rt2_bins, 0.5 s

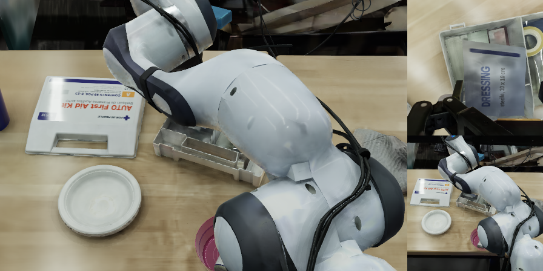R 719 -69 79, -1 -26 -96, -83 -54 16, 88. Camera -16 208 900, 60 -23 -77, -37 -93 -1

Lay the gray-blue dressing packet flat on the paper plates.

0 118 122 117 130 126 129 1
